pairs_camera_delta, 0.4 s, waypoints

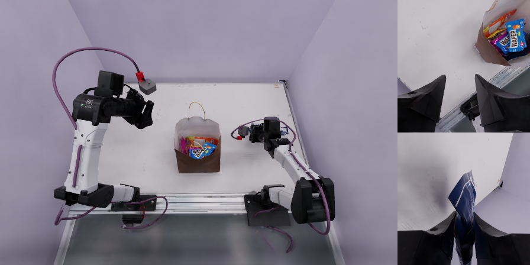R 321 -11 981, -6 -26 96, 6 -96 -26, 27. L -200 -56 732, 43 -6 90, 76 56 -33, 53. Camera 969, 1 -49 -87

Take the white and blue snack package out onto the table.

R: position x=+17 y=+5 z=+42 rotation rx=+4.2 ry=+3.9 rz=-2.3 grip=-11 | L: position x=+0 y=+0 z=+0 grip=+1
